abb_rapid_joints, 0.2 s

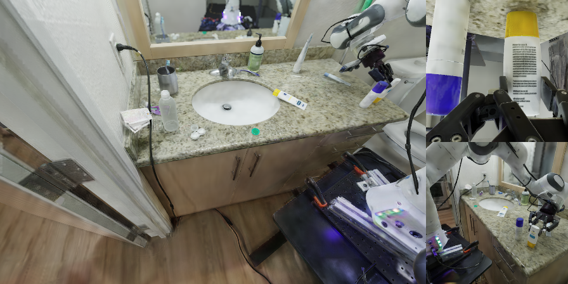R joints -22 51 -22 -78 -22 76 137, 313 -433 92, -89 2 -45, 1 -100 -6, 41. Camera 148 584 495, 53 -34 -78, -51 -86 3
MoveAbsJ [-21.7,51.0,-21.5,-77.9,-22.1,75.9,137.0], vmax, fine, tool0;
g_MoveTo 41.2;

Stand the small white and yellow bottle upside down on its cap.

MoveAbsJ [-20.9,51.2,-22.7,-77.4,-23.7,74.9,138.5], vmax, fine, tool0;
g_MoveTo 2.1;
